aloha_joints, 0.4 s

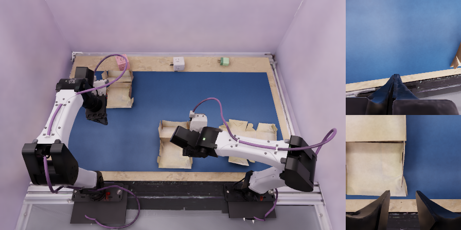R joints 66 80 56 -52 27 65, 151 -75 103, 49 3 -87, -3 -100 -5, 36. L joints 1 82 72 -69 11 -1, 250 275 160, 19 -17 -97, -1 -98 17, 0. Camera -163 6 959, 48 0 -88, 0 -100 0
[0.009, 1.427, 1.264, -1.203, 0.184, -0.021, 0.00, 1.158, 1.398, 0.984, -0.901, 0.466, 1.143, 0.41]

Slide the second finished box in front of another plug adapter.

[0.009, 1.427, 1.264, -1.203, 0.184, -0.021, 0.00, 1.138, 1.430, 0.915, -0.743, 0.455, 1.112, 0.42]
